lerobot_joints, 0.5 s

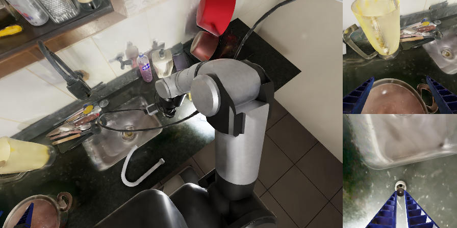R joints 40 -167 -16 -103 9 -32 8, 384 -248 36, 4 20 -98, 98 -18 0, 17. L joints 45 66 59 -121 109 51 118, 341 425 185, 76 -30 -57, -37 -93 0, 103. Camera 164 -137 754, 26 -17 -95, -57 -82 0
{"right_j1.pos": 40.3, "right_j2.pos": -167.5, "right_j3.pos": -15.9, "right_j4.pos": -102.6, "right_j5.pos": 9.3, "right_j6.pos": -31.6, "right_j7.pos": 7.8, "right_grip.pos": 16, "left_j1.pos": 45.2, "left_j2.pos": 65.6, "left_j3.pos": 58.6, "left_j4.pos": -121.4, "left_j5.pos": 109.0, "left_j6.pos": 51.2, "left_j7.pos": 118.4, "left_grip.pos": 100}

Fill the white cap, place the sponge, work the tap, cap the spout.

{"right_j1.pos": 41.4, "right_j2.pos": -166.3, "right_j3.pos": -18.0, "right_j4.pos": -102.5, "right_j5.pos": 13.2, "right_j6.pos": -31.5, "right_j7.pos": 11.2, "right_grip.pos": 9, "left_j1.pos": 45.2, "left_j2.pos": 65.6, "left_j3.pos": 58.6, "left_j4.pos": -121.4, "left_j5.pos": 109.0, "left_j6.pos": 51.2, "left_j7.pos": 118.4, "left_grip.pos": 100}
